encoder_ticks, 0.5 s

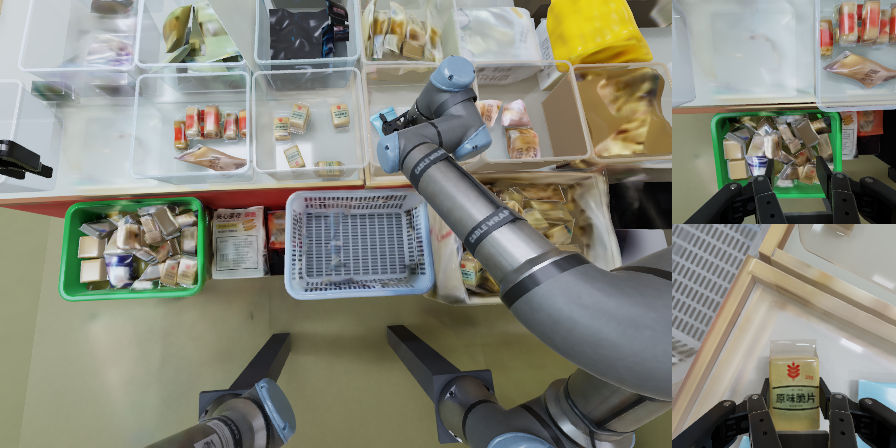R joints -74 -135 -78 -58 98 -102, 722 -192 2, -6 12 -99, 89 46 1, 49. L joints -53 -110 -76 -84 90 37, 588 585 272, 0 0 -100, 0 -100 0, 47. Camera 381 37 728, 17 -4 -98, -6 -100 3
1208,510,1163,1383,3160,892,49,1447,792,1187,1094,3072,2468,47

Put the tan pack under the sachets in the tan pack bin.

1213,563,1204,1287,3161,908,49,1447,792,1187,1094,3072,2468,47
